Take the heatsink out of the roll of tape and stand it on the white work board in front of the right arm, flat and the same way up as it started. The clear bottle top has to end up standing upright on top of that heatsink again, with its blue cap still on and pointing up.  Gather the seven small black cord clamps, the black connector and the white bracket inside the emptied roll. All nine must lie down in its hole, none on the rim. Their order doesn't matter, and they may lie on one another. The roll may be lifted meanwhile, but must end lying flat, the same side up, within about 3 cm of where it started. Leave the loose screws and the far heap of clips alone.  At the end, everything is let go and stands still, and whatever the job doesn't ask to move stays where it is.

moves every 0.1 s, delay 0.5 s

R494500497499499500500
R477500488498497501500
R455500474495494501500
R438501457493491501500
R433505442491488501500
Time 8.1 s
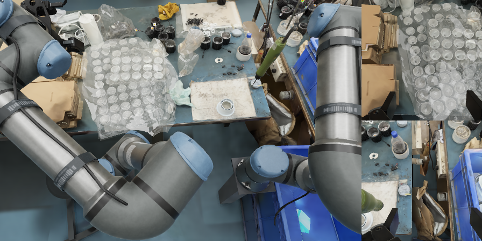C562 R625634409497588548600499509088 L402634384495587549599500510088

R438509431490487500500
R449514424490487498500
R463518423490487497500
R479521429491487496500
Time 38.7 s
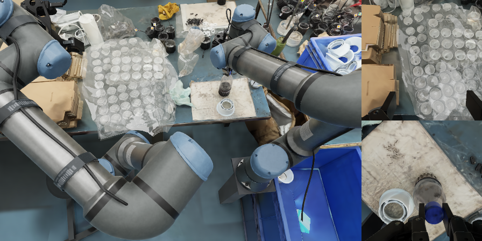C562 R553701420500600500557500582024 L402634384495587549599500510088

hold
hold
hold
hold
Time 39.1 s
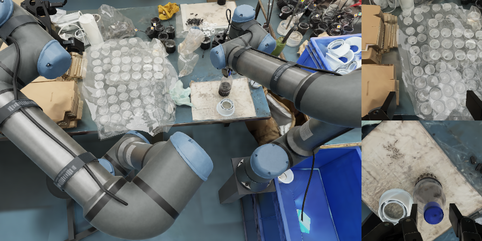C562 R553701420500600500557500582042 L402634384495587549599500510088

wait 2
R500494500
R500488500
R500483500
R500482500
R500482500
R501482499
R501485499
R500491500
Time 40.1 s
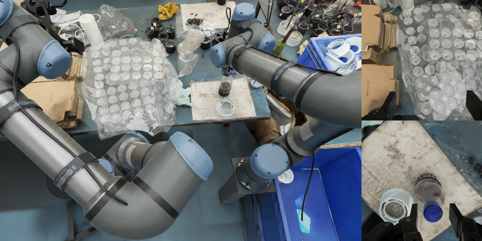C562 R553699420500600500557500582042 L402634384495587549599500510088

R500496500
hold
hold
hold
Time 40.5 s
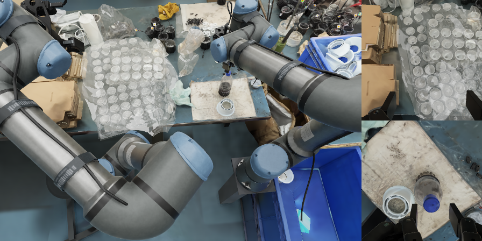C562 R553693420500600500557500582042 L402634384495587549599500510088

R501500503500499500500
R502504514500496500500
R506510529500492500500
R510516543500488500500
R515522552500485500500
R519528558500483500500
R524534560500482500500
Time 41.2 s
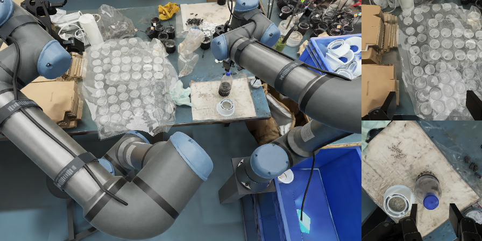C562 R553691421500600500556500583042 L402634384495587549599500510088

R527537559500482500500
R529538554500484500500
R528535545500486500500
R524530534500489500500
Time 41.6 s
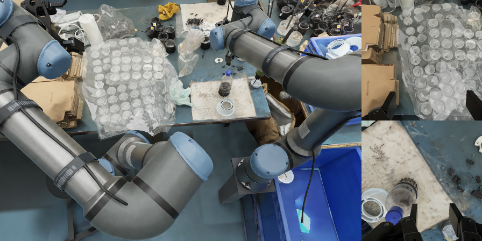C562 R556697437500600500542500591042 L402634384495587549599500510088

R517520521500493500500
R508509509
R503502502
R500501501
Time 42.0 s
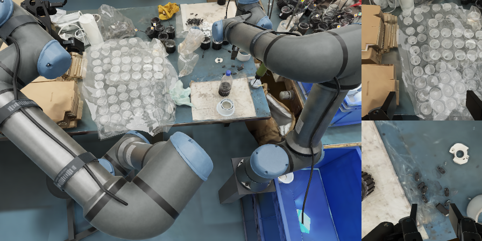C562 R565710457500600500522500598042 L402634384495587549599500510088

hold
hold
hold
hold
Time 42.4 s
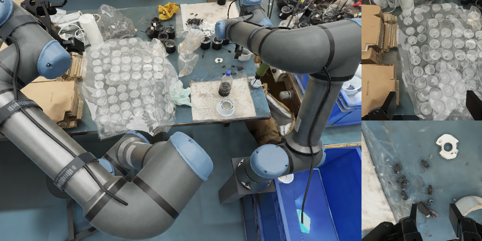C562 R571717465500600500514500599042 L402634384495587549599500510088

R501506500500500500476
R501512500500500500476
R501517499500499500477
R500517499500499500492
R500517499
R500517500
R500514499
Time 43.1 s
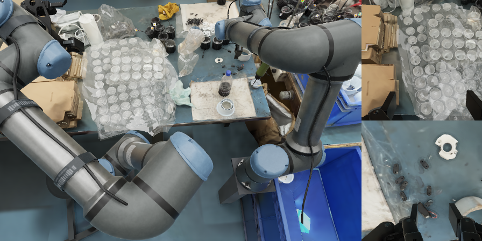C562 R571718465500600500514500599034 L402634384495587549599500510088

R500514499
R501514499
R501517500
R501517500
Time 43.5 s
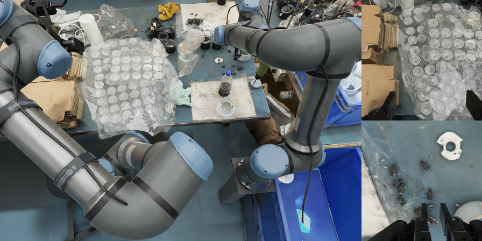C562 R571724465500600500513500599018 L402634384495587549599500510088

R500517499
R500517499
R500513499
R500514499
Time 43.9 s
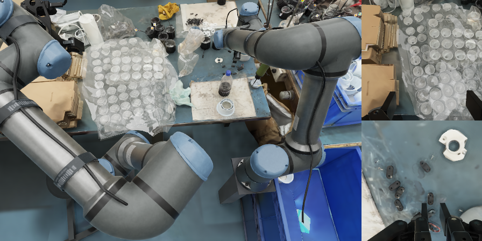C562 R571729465500600500513500599018 L402634384495587549599500510088

R500514499
R500512499
R500506499
hold
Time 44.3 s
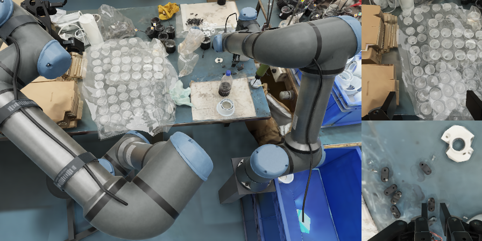C562 R571735465500600500513500599018 L402634384495587549599500510088

R500501499499500500490
R500501499499500500490
R500501499499500500491
hold
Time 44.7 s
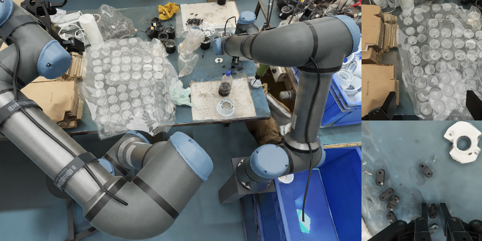C562 R571739465500600500513500599018 L402634384495587549599500510088

hold
hold
hold
hold
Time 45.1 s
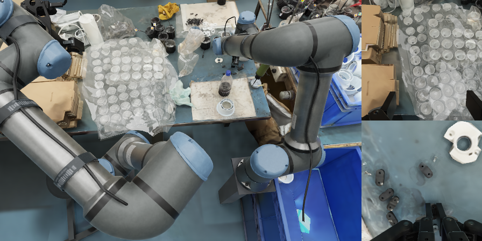C562 R571739465500600500513500599009 L402634384495587549599500510088

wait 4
R500495499
R500489499
R500483500
R500481501
R500483501
R500484501
R500483501
R500481501
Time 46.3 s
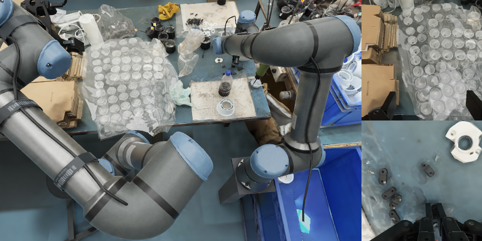C562 R571738465500600499513501599009 L402634384495587549599500510088

R500481501
R500483501
R500490501
R500495501
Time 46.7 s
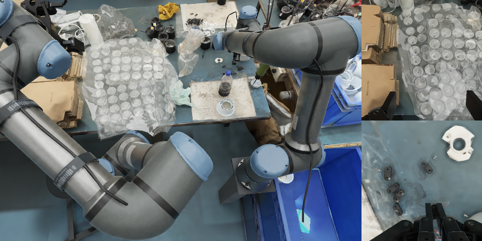C562 R571732465500600499513501599009 L402634384495587549599500510088

R500498501
R500498501
R500498501
R500498501
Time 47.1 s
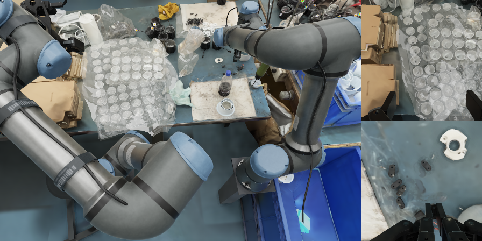C562 R571727465500600499513501599009 L402634384495587549599500510088

hold
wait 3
R511497512500508500500
R538492537500525500500
R564490556500540500500
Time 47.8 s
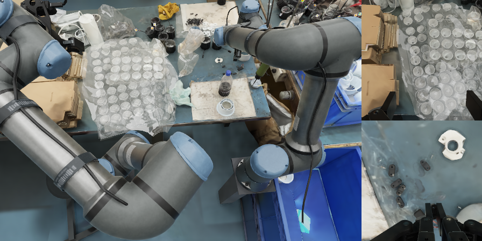C562 R571726465500600499513501599009 L402634384495587549599500510088

R563493549500537500500
R534499524500519500500
R509502505499505500500
R499503499
R499503499
R500503499
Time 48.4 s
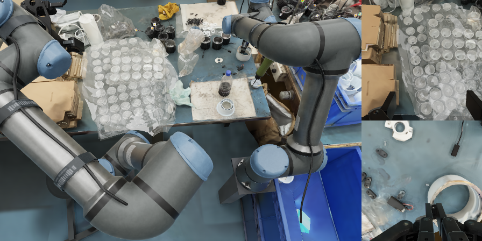C562 R586722479500600500544500590009 L402634384495587549599500510088

R500503499
R500502499
hold
hold
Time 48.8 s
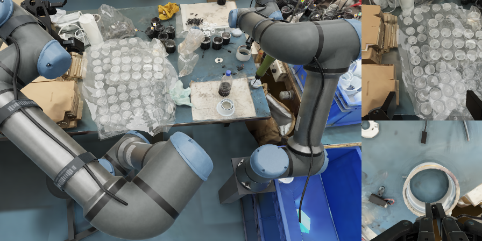C562 R591722483500600500553500585009 L402634384495587549599500510088

hold
R499507500
R499512500
R500516500
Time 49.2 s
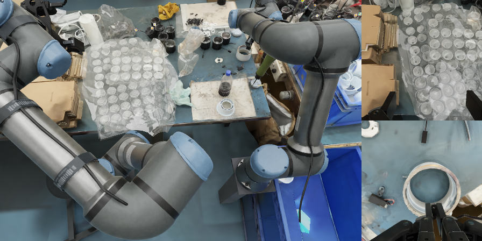C562 R591722483500600500553500585009 L402634384495587549599500510088

R500516500
R500516500
R500516500
R500515500
R500514500
R500510500
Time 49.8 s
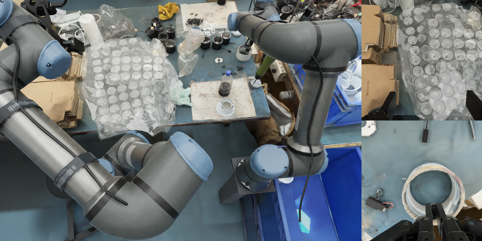C562 R591726483500600500553500585009 L402634384495587549599500510088

R500505500500500500507
R500500500500500500507
R499492501500500500507
R498487502
